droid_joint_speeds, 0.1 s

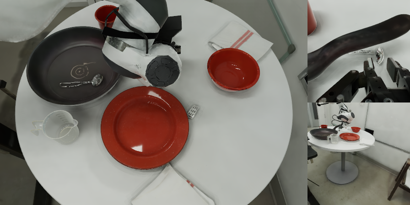R joints -13 75 22 -61 36 127 61, 753 168 53, 6 77 -63, 100 -5 3, 29. Camera 694 -344 640, 4 45 -89, 100 -7 1

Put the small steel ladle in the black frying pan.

[-0.02, -0.04, 0.01, -0.07, 0.01, 0.04, -0.02, 0.68]
